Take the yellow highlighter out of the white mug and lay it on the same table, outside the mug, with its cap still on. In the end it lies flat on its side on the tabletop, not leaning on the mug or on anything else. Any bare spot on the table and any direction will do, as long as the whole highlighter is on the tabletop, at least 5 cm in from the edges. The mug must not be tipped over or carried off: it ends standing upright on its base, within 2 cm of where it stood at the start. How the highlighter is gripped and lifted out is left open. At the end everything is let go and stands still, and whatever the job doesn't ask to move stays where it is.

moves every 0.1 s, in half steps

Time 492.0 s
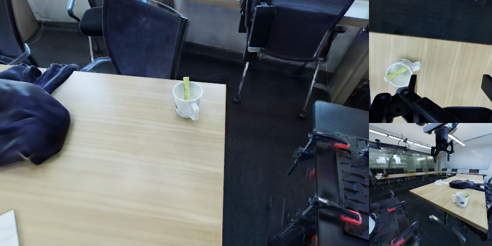C549 R530561349502600507495507400090e639461307

R486510522502514504500
R469520544506530509500
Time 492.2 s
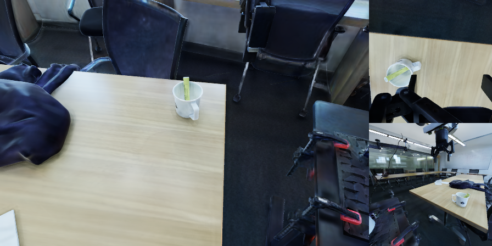C549 R529561350501600507492507401090e638461307

R458530561510544511500
R454538570511550512500
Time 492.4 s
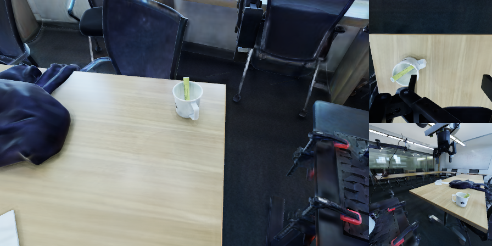C549 R527562352499600508484508402090e637461307

R453540572511552512500
R452538569513552513500
